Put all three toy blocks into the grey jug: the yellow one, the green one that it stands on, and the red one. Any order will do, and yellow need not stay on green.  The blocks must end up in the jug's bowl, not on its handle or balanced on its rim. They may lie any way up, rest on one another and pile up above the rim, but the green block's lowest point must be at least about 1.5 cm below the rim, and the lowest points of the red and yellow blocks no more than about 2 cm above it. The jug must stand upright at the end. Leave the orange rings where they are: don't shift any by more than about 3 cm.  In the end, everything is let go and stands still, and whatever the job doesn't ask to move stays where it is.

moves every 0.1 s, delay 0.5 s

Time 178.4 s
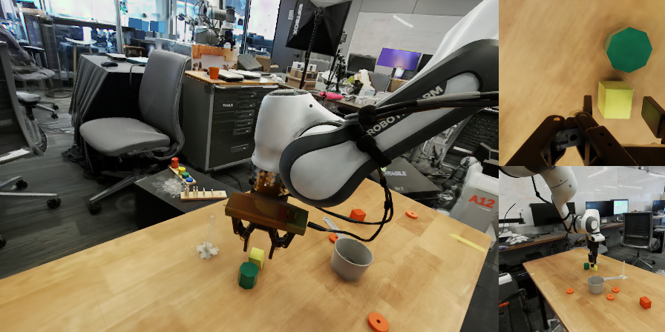C526 R520608353501600499403501525054e608478307

R498508503
R498505503
R497503503
R497501503
R497500503
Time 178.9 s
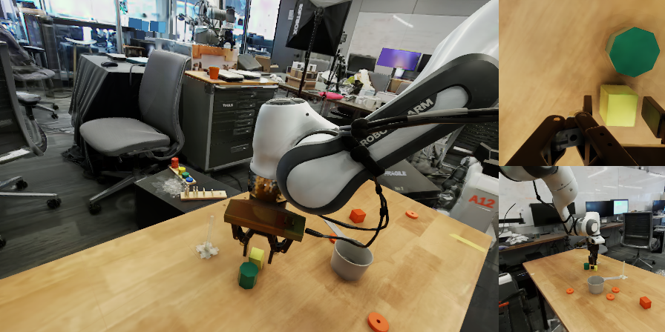C526 R520611353501600499403502525054e607480308

R498500503
R499501502
hold
hold
hold
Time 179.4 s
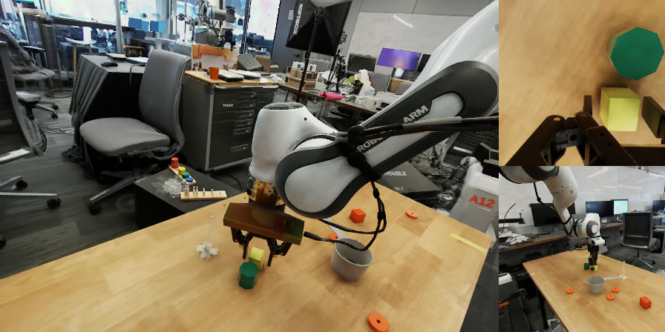C526 R520613354501600499403502526054e607482308

hold
hold
hold
R500499499500500500460
R500499499500500500460
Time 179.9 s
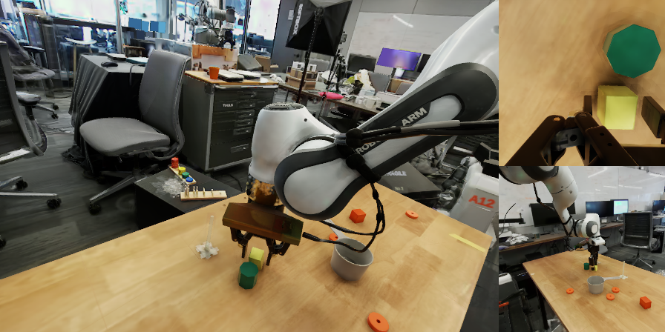C526 R520613354501600500403501526054e607482307

R500499499500500500460
R500499499500500500460
R501499500500500500469
R501500500500500500469
R501500499500500500469
R501500499
